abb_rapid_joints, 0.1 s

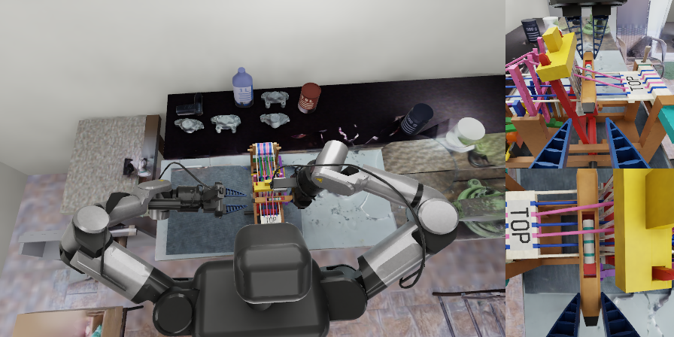R joints -114 -84 89 -120 59 -70 59, 305 -139 178, -1 27 -96, 100 0 -1, 20. L joints 68 141 47 -118 38 -45 54, 304 34 177, 0 -97 -26, -100 -1 0, 33. Camera 21 -1 1133, 39 -1 -92, -6 -100 -2
T_ROB_R: MoveAbsJ [-114.4,-83.7,88.7,-120.1,59.1,-70.4,59.3], vmax, fine, tool0;
T_ROB_R: g_MoveTo 19.7;
T_ROB_L: MoveAbsJ [67.5,140.8,46.9,-117.6,37.8,-45.4,53.7], vmax, fine, tool0;
T_ROB_L: g_MoveTo 33.4;

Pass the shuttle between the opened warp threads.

T_ROB_R: MoveAbsJ [-115.3,-80.1,88.4,-120.0,59.6,-69.2,62.3], vmax, fine, tool0;
T_ROB_R: g_MoveTo 0.0;
T_ROB_L: MoveAbsJ [67.5,140.8,46.9,-117.6,37.8,-45.3,53.7], vmax, fine, tool0;
T_ROB_L: g_MoveTo 33.9;
